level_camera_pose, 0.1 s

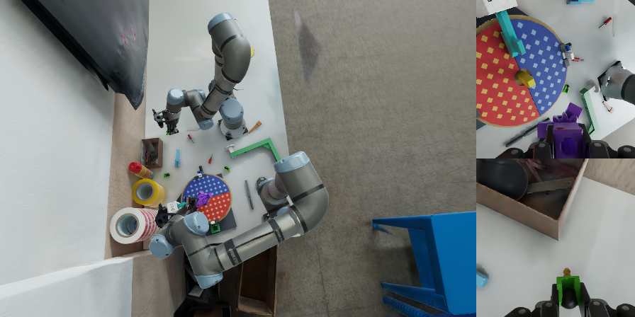R -394 1380 539, -30 92 -24, -52 5 85, 22. L -179 1103 104, 21 82 53, 0 -54 84, 27. Camera 1429, 0 96 26, 100 0 0
R402845385470592476448505585022 L455776276521582553500446584027

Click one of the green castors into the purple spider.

R407843383470590468441509580000 L455778278522578559490442581000
